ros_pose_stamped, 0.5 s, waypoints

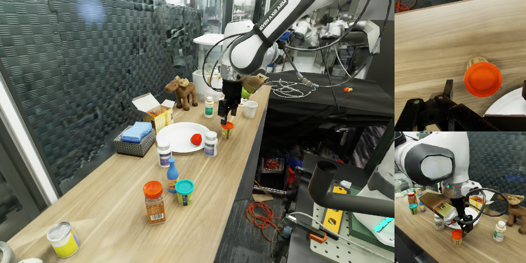R 509 -106 78, 1 0 -100, 4 100 0, 80. Camera 246 588 470, 43 -74 -52, -86 -50 0
pose: {position: {x: 0.5087, y: -0.1056, z: 0.0779}, orientation: {x: 0.019, y: 1.000, z: 0.002, w: 0.004}}
gripper: {position: 0.0803}

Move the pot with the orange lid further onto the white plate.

pose: {position: {x: 0.5115, y: -0.1067, z: 0.0479}, orientation: {x: 0.020, y: 1.000, z: 0.000, w: 0.002}}
